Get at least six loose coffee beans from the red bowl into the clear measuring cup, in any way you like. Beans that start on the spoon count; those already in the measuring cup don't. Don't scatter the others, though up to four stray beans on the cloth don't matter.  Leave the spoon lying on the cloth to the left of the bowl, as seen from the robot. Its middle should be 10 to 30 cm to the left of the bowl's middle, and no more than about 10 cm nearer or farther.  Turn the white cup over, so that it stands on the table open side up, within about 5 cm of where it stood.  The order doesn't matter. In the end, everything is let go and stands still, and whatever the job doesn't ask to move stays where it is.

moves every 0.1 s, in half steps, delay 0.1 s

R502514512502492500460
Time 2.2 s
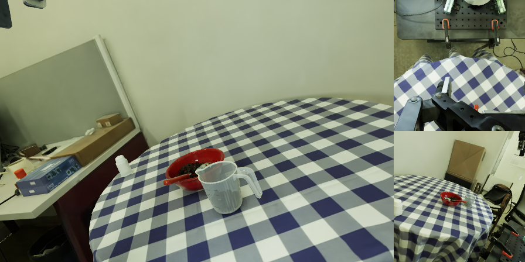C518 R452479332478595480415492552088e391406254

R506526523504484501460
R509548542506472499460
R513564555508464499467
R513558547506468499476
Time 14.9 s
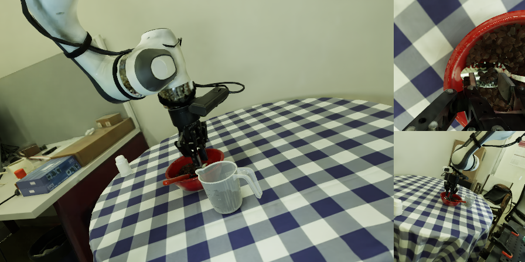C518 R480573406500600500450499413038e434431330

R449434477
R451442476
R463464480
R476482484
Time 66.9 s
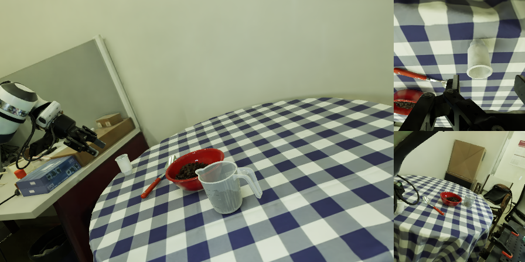C518 R398555447556583502495501600070e365447338

hold
hold
hold
hold
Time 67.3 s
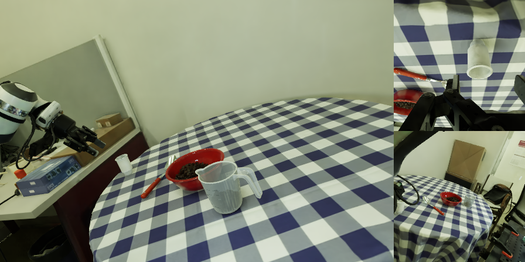C518 R397555447556583502495501600070e365447338

hold
hold
hold
hold
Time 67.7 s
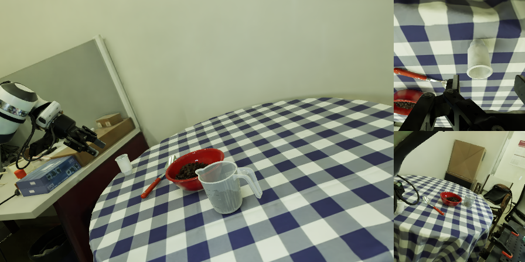C518 R397555447556583502495501600070e365447338

hold
hold
hold
hold
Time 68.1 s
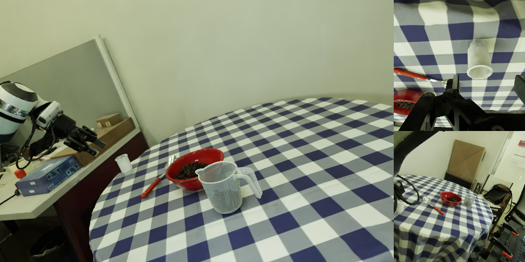C518 R398555447556583502495501600070e365447338

done
